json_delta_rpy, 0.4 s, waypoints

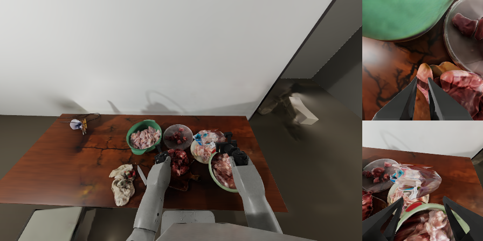R 543 -222 209, 78 7 -62, 11 -99 2, 89. L 512 218 43, 46 23 -86, 44 -90 0, 21. Base. Camera 160 59 922, 63 1 -77, 0 -100 -1

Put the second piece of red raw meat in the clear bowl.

{"right": {"position": {"x": -61.8, "y": 77.2, "z": -15.2}, "rotation": {"roll": 6.8, "pitch": 2.3, "yaw": 4.5}}, "left": {"position": {"x": 10.5, "y": -12.0, "z": 79.6}, "rotation": {"roll": 1.5, "pitch": -14.6, "yaw": -2.8}, "grip": 0.17}, "base": {"forward": -0.1, "left": 0.0, "turn_left": 0.0}}
